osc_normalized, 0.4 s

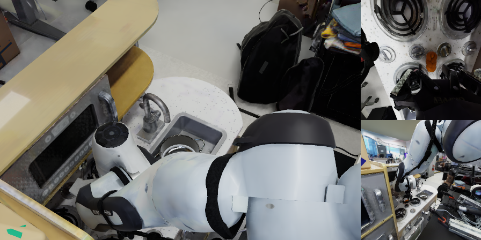R 676 101 41, 14 -4 -99, 99 -2 14, 63. Camera 275 432 983, 33 -54 -78, -85 -52 0

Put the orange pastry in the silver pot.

[0.010, 0.001, -0.071, 0.000, 0.000, 0.000, -0.48]
